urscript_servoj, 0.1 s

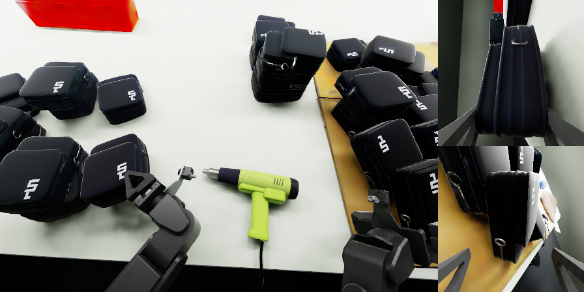R joints 36 4 -2 -117 52 -27 56, 288 -382 99, 46 -83 -31, -34 -48 81, 99. L joints -16 -12 -33 107 -80 5 -86, 377 228 90, 62 77 -15, -7 -14 -99, 65. Torso joints 74. Base. Camera 218 26 547, 50 0 -87, 1 -100 0
servoj([0.6276, 0.0698, -0.0368, -2.0428, 0.9151, -0.4767, 0.9746]) # right
rq_move(4) # right
servoj([-0.2861, -0.2177, -0.5766, 1.8684, -1.3963, 0.0798, -1.4953]) # left
rq_move(89) # left
set_torso([0.074])
set_base([0.000, 0.000, 0.0000])

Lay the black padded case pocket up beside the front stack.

rq_move(1) # right
servoj([-0.3011, -0.2061, -0.5254, 1.8506, -1.3455, 0.0812, -1.4115]) # left
rq_move(96) # left
